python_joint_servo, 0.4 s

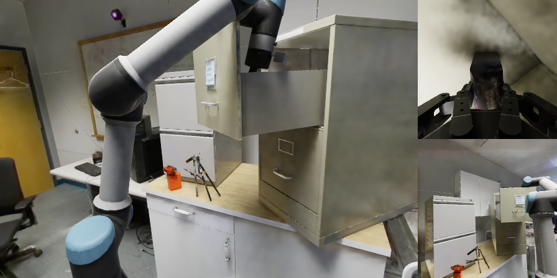R joints -233 -76 44 -45 -83 28, 418 -277 538, -4 25 -97, -99 -15 0, 34. Camera -245 -558 594, 81 54 -23, 54 -84 -5
arm.servo_j([-4.058, -1.333, 0.764, -0.778, -1.450, 0.495])
arm.gripper.move(0.034)

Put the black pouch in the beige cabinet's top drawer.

arm.gripper.move(0.066)
